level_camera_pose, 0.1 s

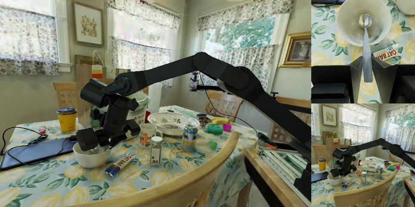R -144 254 427, -30 91 30, 72 1 69, 14. Camera 356, 1 21 98, 100 -7 0
R464564357470591530572501569014

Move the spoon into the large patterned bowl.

R464560357470591530572501569008
